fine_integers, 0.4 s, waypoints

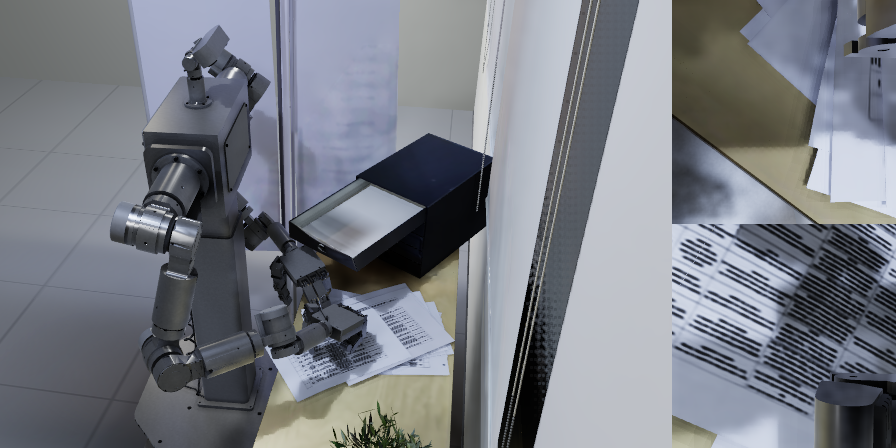R 339 -185 46, -25 4 -97, -86 -47 20, 97, tips -59 -42 149, -90 -150 147, -68 -174 144, -6 -90 64. L 245 -14 26, -10 -5 -99, 88 -46 -7, 94, tips -60 62 142, -80 167 130, -59 194 128, -11 105 32. Camera 491 -1561 1374, -8 82 -56, 99 10 0
33922,-18519,4627,25871,-15674,-3526,9653,-5950,-4192,14876,-8959,-15038,14724,-6820,-17433,14403,-561,-9017,6426,24536,-1408,2582,-26766,-16213,1821,9397,-5982,6236,14158,-7990,16690,13038,-5855,19382,12836,-1104,10471,3234

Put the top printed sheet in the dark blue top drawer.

31699,-19884,4615,25761,-15603,-3629,9622,-5949,-4229,14864,-8913,-14966,14717,-6807,-17414,14403,-566,-9005,6383,24532,-1411,2583,-26778,-16211,1844,9563,-5979,6248,14154,-7991,16692,13038,-5880,19428,12829,-1106,10472,3229
